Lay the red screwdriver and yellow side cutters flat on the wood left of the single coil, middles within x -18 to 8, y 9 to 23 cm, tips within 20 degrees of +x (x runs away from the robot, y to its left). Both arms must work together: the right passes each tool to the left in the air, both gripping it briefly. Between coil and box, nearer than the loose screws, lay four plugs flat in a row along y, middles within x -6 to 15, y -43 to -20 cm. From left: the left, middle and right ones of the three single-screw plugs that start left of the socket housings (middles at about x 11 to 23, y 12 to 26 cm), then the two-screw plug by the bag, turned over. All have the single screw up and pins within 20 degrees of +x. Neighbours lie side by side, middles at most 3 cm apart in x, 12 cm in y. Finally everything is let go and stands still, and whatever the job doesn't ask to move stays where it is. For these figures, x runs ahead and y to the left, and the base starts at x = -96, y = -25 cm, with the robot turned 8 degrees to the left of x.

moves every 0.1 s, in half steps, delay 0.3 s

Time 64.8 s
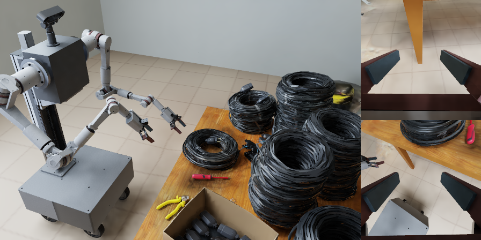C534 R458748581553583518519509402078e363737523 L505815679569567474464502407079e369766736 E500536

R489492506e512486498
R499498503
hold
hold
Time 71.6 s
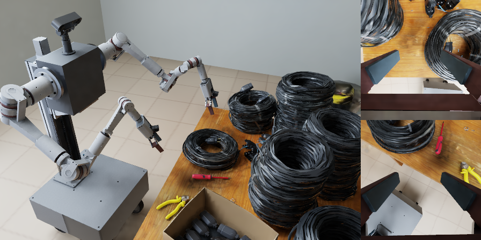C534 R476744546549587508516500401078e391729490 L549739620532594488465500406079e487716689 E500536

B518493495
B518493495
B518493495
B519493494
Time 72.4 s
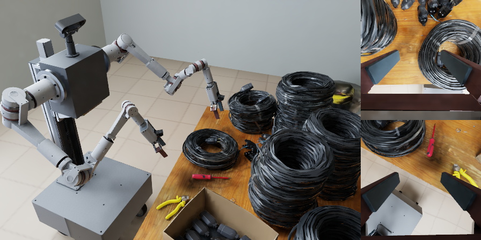C534 R482744537550587507515500401078e395729482 L556739609532594487464500407079e495716679 E500536

B518493495
B518493495
B519493495
B519493495
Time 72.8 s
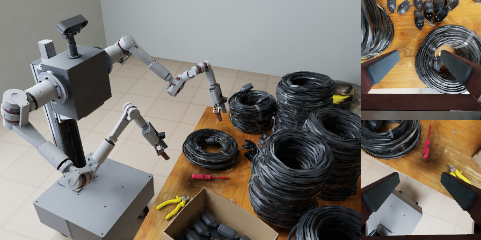C534 R484744533550587506514500401078e397729479 L559739604532594487463500407079e498716675 E500536

B519493494
B518493494
B518493495
B518493495
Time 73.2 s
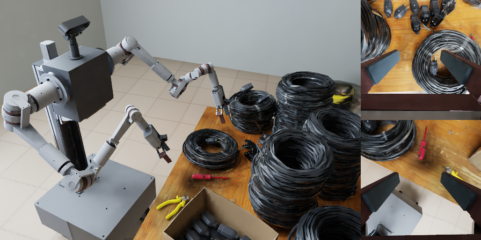C534 R487744527550587506513500401078e399729474 L563739598531594487462500408079e503716669 E500536

B518493495
B518493495
B519493495
B519493495
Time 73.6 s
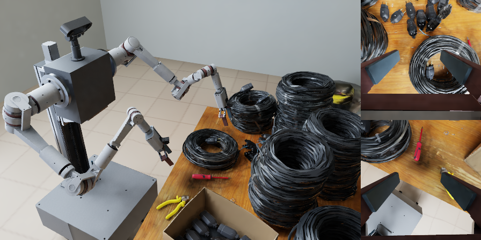C534 R489744522550587505512500401078e401729470 L566739593531594486461500408079e507716664 E500536

B519493494
B519493494
B518493494
B513494496
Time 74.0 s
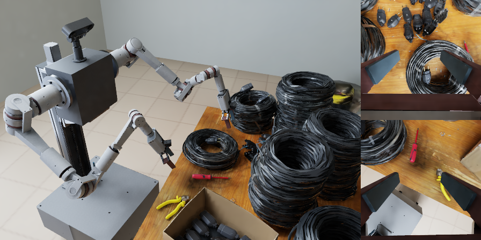C534 R492744518550587505511500401078e403729467 L569739588531594486460500408079e510716660 E500536

B509496498
B505498499
hold
hold
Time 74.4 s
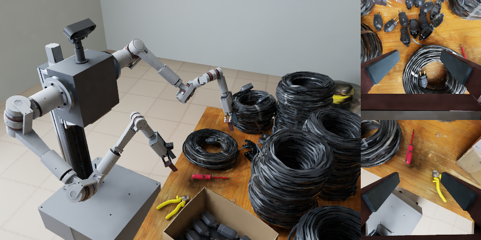C534 R494744513550587505510500400078e405729463 L572739582531594486459500409079e514716655 E500536

hold
hold
R501500502500500500468
R500500500500500500468
R500500500500500500476
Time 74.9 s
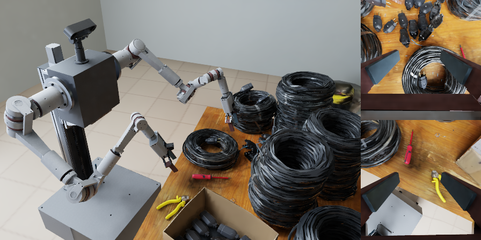C534 R494744513550587504510500400078e405729462 L572739582531594486459500409079e514716654 E500536

R500500500500500500494
hold
hold
hold
